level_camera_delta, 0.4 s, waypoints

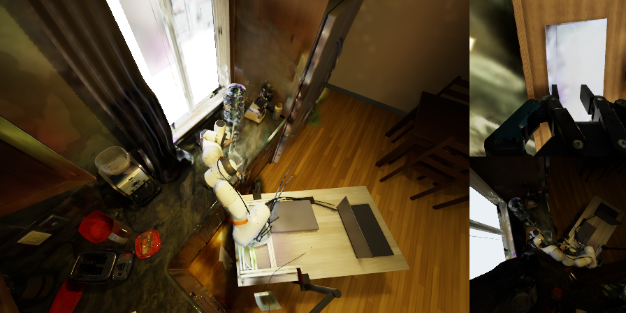R -144 1241 939, -14 97 19, -57 -24 78, 36. Camera 1267, 0 84 54, 100 0 0

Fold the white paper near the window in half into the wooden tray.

R522402474499501499514
